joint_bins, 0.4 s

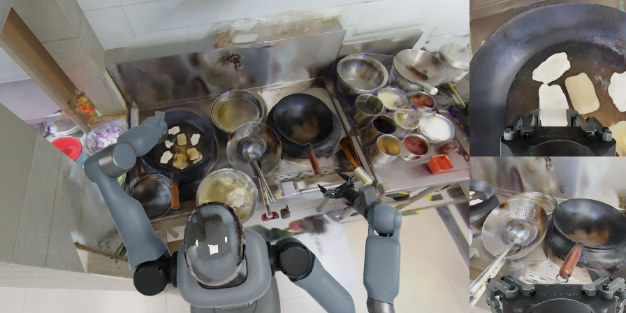R joints -128 50 110 121 50 -34 -50, 309 -465 294, 77 28 -58, 36 -93 4, 103. L joints 117 73 -46 -74 -154 32 -7, 669 254 161, 35 3 -94, -16 -98 -9, 40. Camera -86 -47 1329, 47 -3 -88, -10 -99 -2

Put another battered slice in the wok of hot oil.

128 128 128 128 128 128 128 255 142 122 117 134 135 126 120 94
